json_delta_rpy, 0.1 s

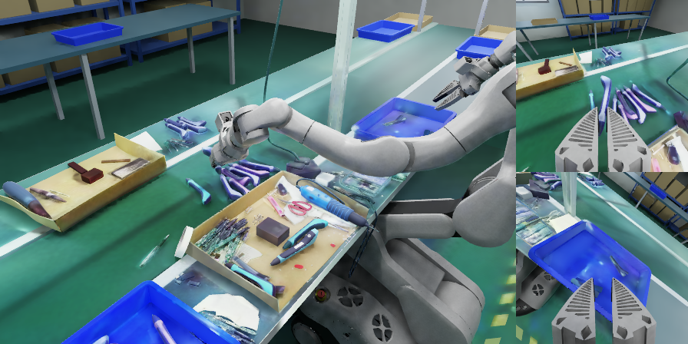R 331 -469 158, 61 4 -79, 50 -79 34, 40. L 741 385 131, 64 -30 -71, -42 -91 0, 18. Camera -33 1182 792, 52 -67 -53, -79 -61 0

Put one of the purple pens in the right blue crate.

{"right": {"position": {"x": -8.9, "y": -12.0, "z": 9.3}, "rotation": {"roll": -2.3, "pitch": 0.6, "yaw": -0.6}, "grip": 0.35}, "left": {"grip": 0.00}}
